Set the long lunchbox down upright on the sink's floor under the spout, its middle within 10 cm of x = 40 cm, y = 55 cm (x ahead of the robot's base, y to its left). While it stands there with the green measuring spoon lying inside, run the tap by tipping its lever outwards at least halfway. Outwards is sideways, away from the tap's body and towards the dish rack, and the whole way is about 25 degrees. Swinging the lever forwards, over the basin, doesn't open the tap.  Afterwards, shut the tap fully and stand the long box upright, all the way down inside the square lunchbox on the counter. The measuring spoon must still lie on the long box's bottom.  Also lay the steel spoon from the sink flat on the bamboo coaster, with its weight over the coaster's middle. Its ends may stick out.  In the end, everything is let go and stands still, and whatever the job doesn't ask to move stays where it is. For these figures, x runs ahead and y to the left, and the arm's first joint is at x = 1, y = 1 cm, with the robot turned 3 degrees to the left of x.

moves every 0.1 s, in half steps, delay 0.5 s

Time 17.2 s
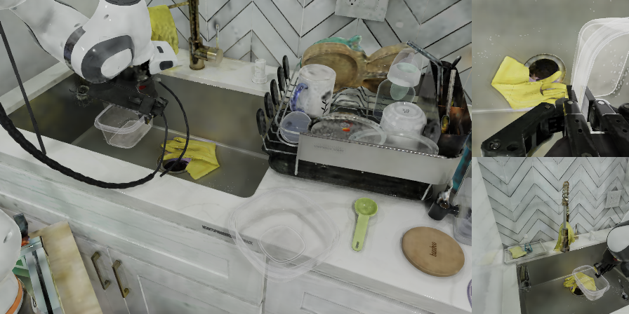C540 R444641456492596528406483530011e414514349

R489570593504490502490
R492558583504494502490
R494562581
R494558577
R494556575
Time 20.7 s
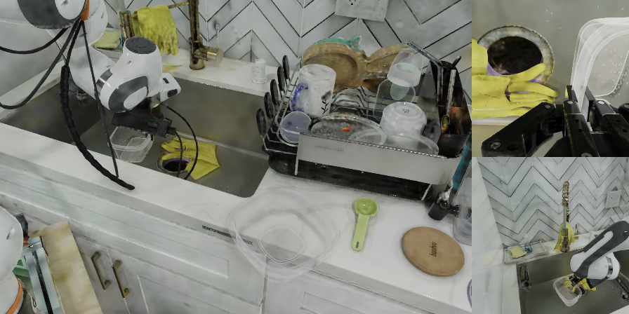C540 R438676484488595528403483515011e426536386

R500528496
R500538496
R500542496
R500540500
R502534502
R502530506
R503522508
R503520510
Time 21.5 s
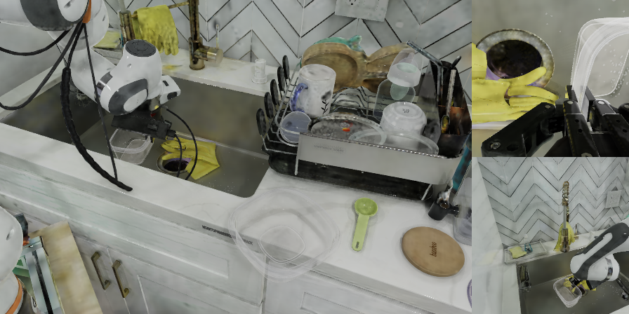C540 R437678484488595528403483516011e426537387

R503520510
R505522510
R505518510
R505514512
R505510512502496498524
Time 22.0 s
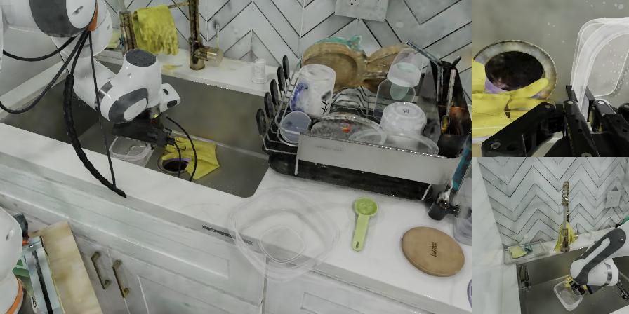C540 R437683482488595528403483517011e428540389

R503508512502496498524
R503508510502496498524
R503508510502496500516
R503508508502496500508
R502506506
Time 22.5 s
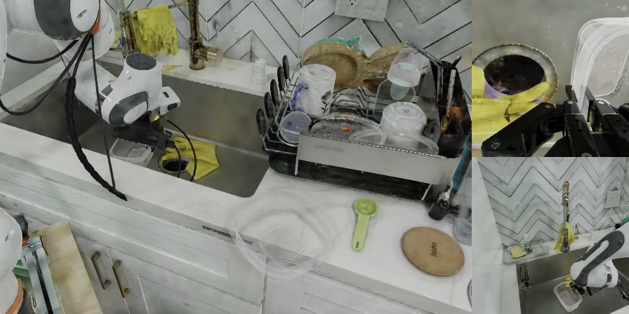C540 R437685482488595528403483517011e428541390

R502504504
hold
hold
hold
hold
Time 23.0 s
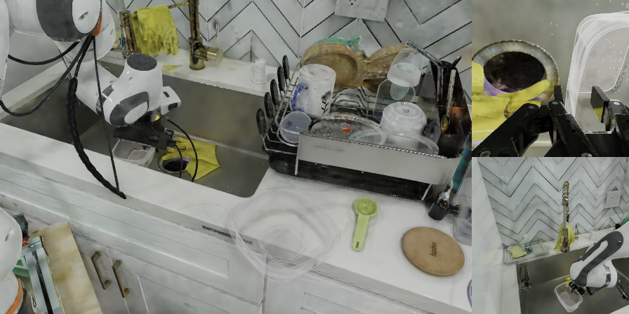C540 R437686483488595528403483515036e429542390

hold
hold
hold
hold
hold
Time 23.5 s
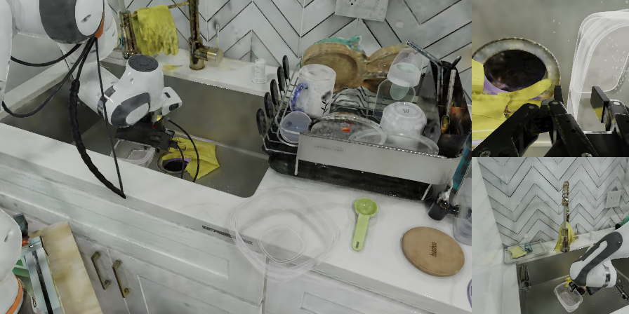C540 R438686484488595528403483515036e429543391

hold
hold
hold
hold
hold
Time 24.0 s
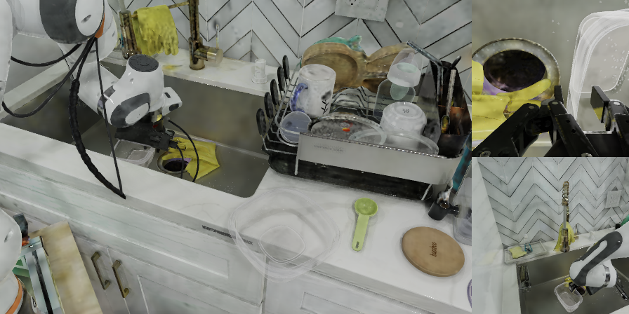C540 R438686484488595529403483515036e429542390

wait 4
R502482494
R503466488
R505448482
R506436471
R511416457496496500500
R516400445494492500500
R529414436490478497500
R541434431488464495500
R547466430485454493500
R551488434485448491500
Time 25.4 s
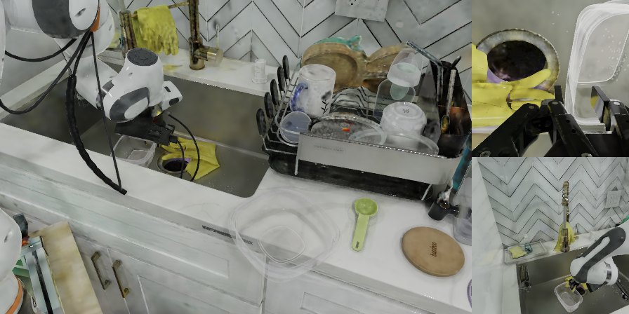C540 R439681484488595530403483515036e428539388

R550504440485446491500
R546508448485446491500
R545508456485446491500
R545504464485446491500
R548506468485446489500
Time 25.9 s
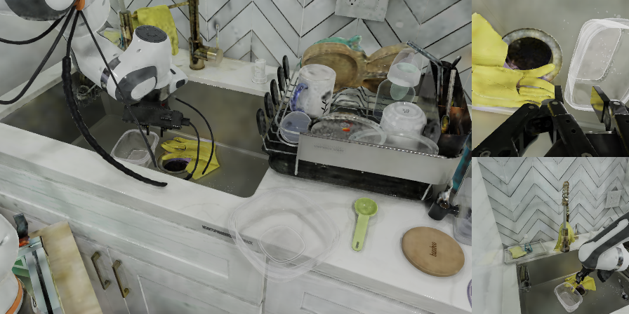C540 R444668477485596525401485498036e428530378

R550508470485446489500
R550512470485446489500
R550516472485446491500
R552518472485446491500
R554518474485446491500
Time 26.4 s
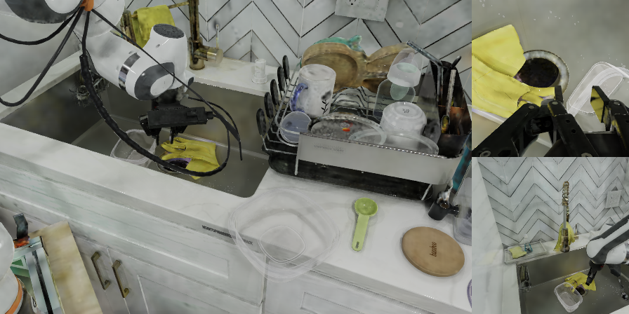C540 R452669468483598513407489466036e431530376

R556518474485446489500
R556518474485446489500
R554516474485446489500
R554516474485446489500
R556516472485446489500
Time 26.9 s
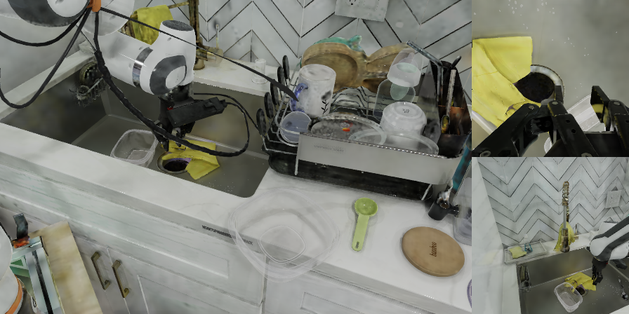C540 R458669463486599502423490437036e433531376

R556516472485446489500
R558516471485446489500
R558514471485446489500
R560514471485446487500
R560514471485446487500
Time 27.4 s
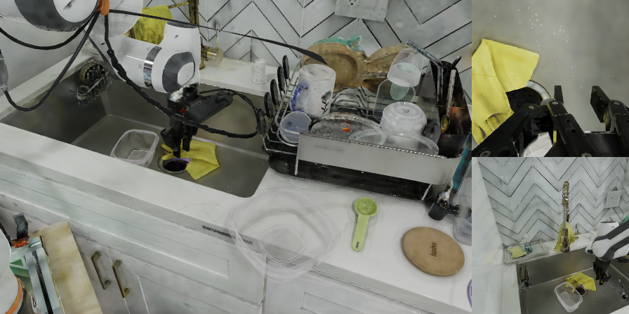C540 R465671458492599492448489415036e435532377

R560514469485448487500
R560514469485448489500
R560514467485448489500
R562514465485446487500
R561514463485446487500
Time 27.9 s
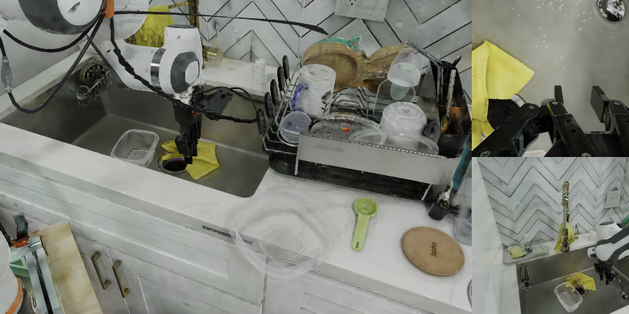C540 R472672454501599486480486403036e437533377

R557514463487448489500
R544512471489462491500
R540512475493468490500
R536512477495470492500
R535512479495472492500
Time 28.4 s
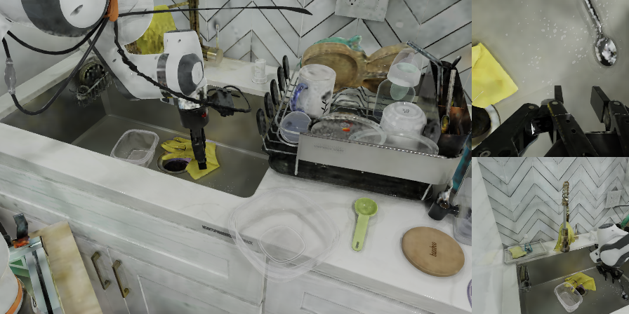C540 R481674449512597481512480403036e438534377

R533510479495476492500
R533508481495478492500
R531508482497480492500
R531508482497480492500
R527506482498482494500
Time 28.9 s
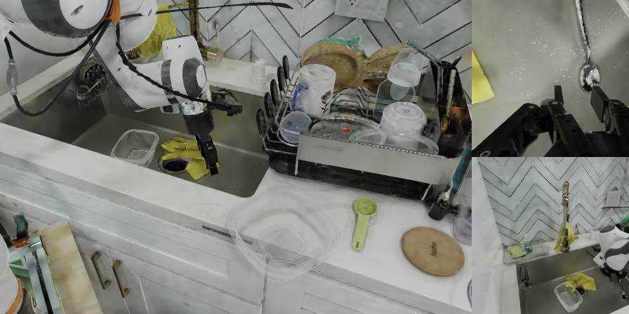C540 R487675445520596479533474410036e439534377

R521506486498488494500
R517504489500492496500
R515502493500494496500
R513502493500496496500
R513502493500496494500
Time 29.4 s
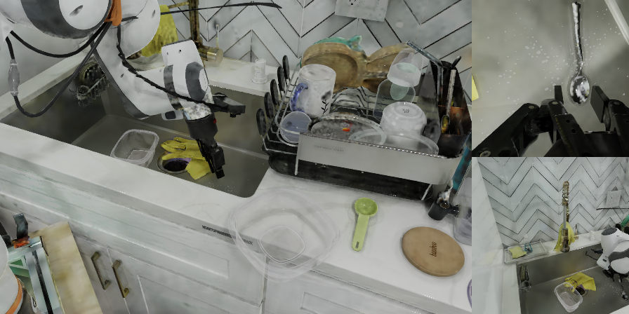C540 R491676443525595480544471415036e439534376

R513502493502496494500
R510502493
R506502494
R502500496
hold
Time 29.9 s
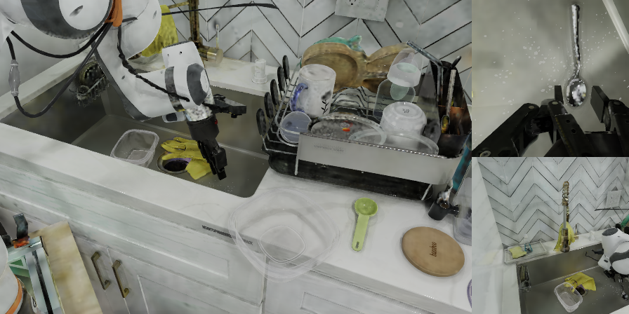C540 R492676442525595480547470417036e440534376

hold
hold
hold
hold
hold
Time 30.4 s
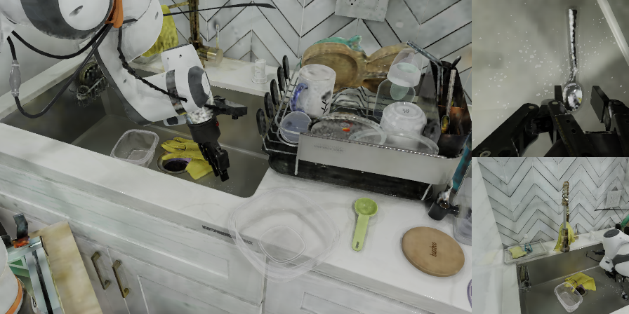C540 R493677441528594481548469418036e440534376

hold
R511522491494500498495
R523548482490500495495
R530568476485500493488
R532580477485500493492
R531578488487500493494
R528560502492500495500
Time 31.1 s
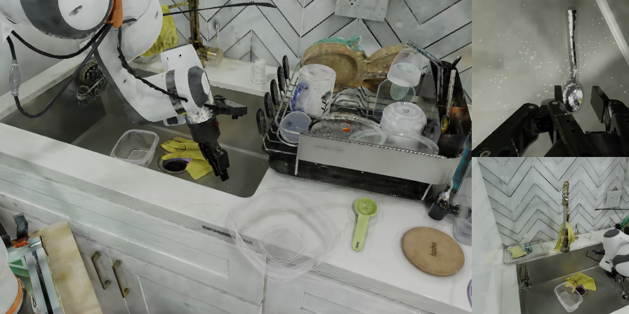C540 R493676441528594481547469417035e440534376

R527552508494500496500
R527544510
R525542510
R523540510
R521536510
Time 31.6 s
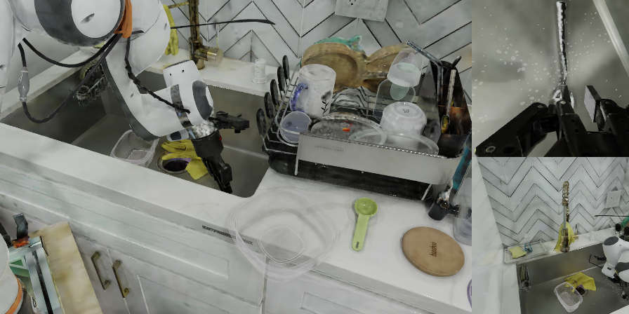C540 R497685435531592475546462420023e442538379

R519536511
R519534511
R519536509
R519534511
R517530511
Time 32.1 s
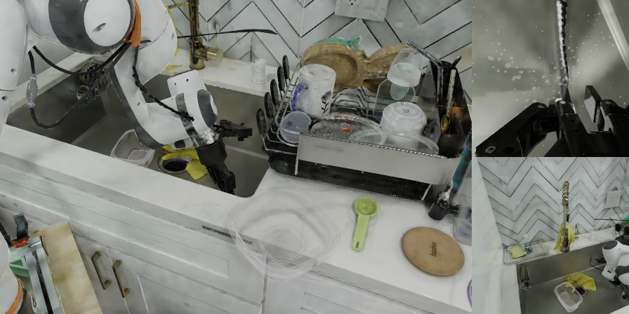C540 R499690434532591473546461420023e444542382

R515526513
R513522513
R513520513
R513518513498500498477
R511520513498500498477
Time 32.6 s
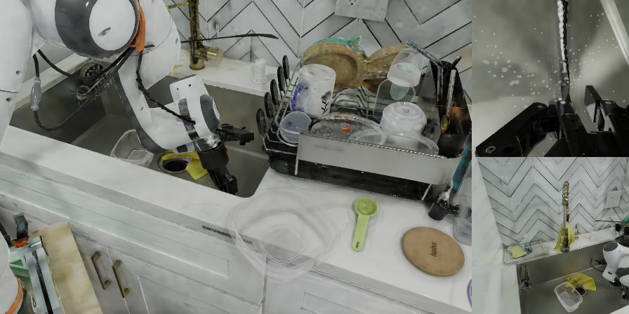C540 R500693433532591473546461420023e445544383

R511518509498500498479
R506514506498500498488
R502506502498500498495
R500506500498500500495
R500506498498502500495
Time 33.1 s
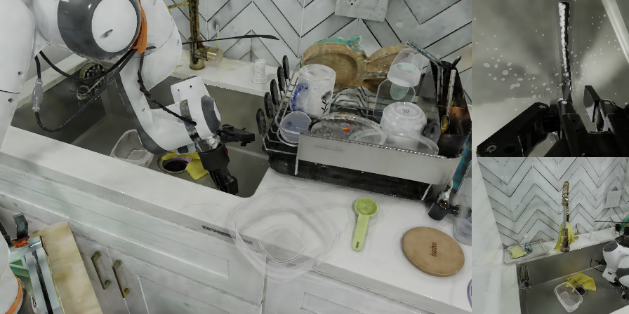C540 R501694434532591473546461420016e446545383

R500506496
R500506496
R498506496
R498506496
R498506496
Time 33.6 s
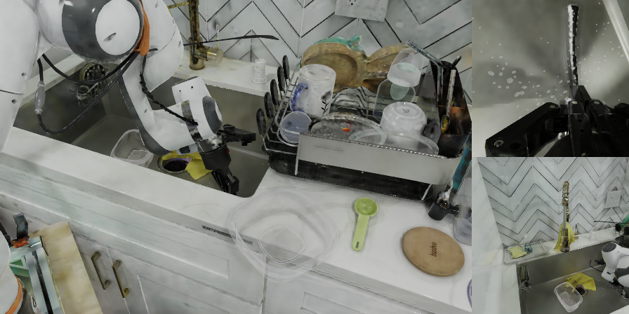C540 R502695435533591474546460420004e446546384

R498506496
R498506496
R498506496
R498504496
R498504496
R496504496
R496504496
R496504496
R496504496
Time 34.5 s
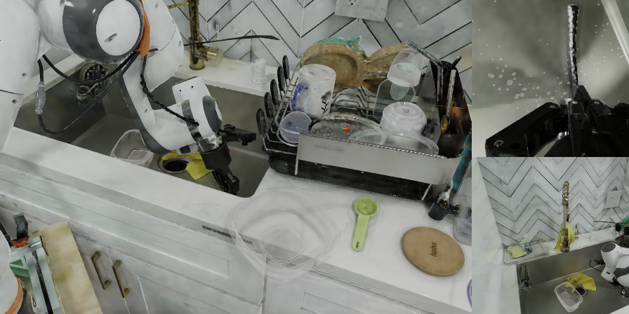C540 R502695435533590473545459420004e446546385

R496504496
R496504496
R496504496
R488474507
R483442517
R472398530500502502495
R465354541500506502495
R457322535502514502495
R465350521502510502495
R463350509502516502495
R455358493502528504495
R447352486502540506495
R447352486504548504495
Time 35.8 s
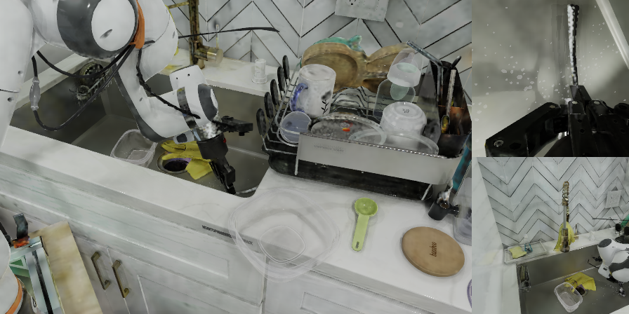C540 R499686440532590471542459419004e444543383

R447356486506550502495
R449364484506552502495
R448370482506552502495
R450374478506554504495
R452376478506554504495
